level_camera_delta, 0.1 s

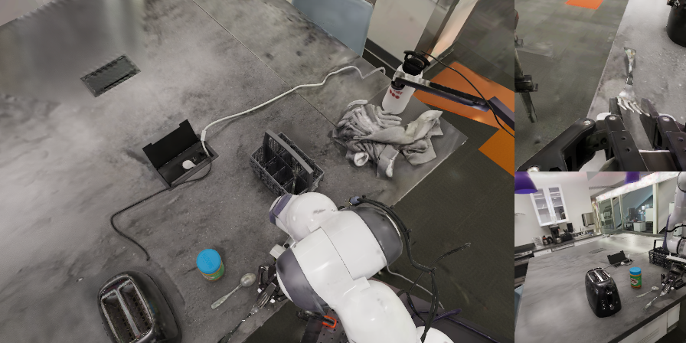R 3 1169 171, -57 39 -72, -80 -6 60, 26. Camera 1219, -1 89 46, 100 1 0

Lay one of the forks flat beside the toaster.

R489513512499504507475
